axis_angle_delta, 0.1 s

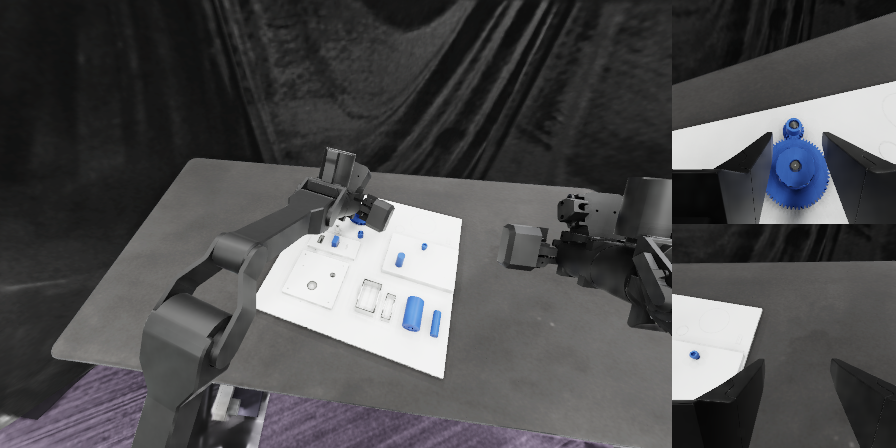R 437 -276 173, 75 -5 -66, -6 -100 0, 46. L 616 19 65, 70 -40 -59, -49 -87 0, 35. Camera 131 31 555, 63 7 -77, 10 -99 -1

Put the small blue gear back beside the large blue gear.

right position: 0.0 0.0 0.0; rotation: 0.77 -0.13 0.62 0.1; gripper: 4.7
left position: 0.5 -0.1 -0.4; rotation: -0.11 -0.99 -0.06 0.6
